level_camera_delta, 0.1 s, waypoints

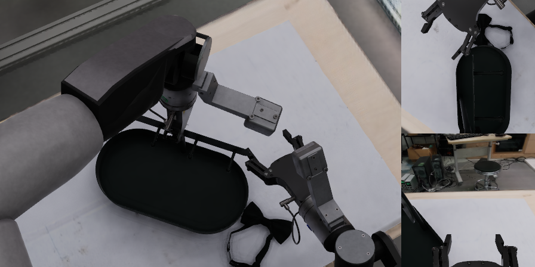R 125 1032 359, -44 35 82, 89 4 46, 70. L -34 952 362, -1 100 -1, -32 -1 -95, 16. Camera 1173, 0 94 35, 100 0 0

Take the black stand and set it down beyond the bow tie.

R440490490509492505500 L505500525501452499484
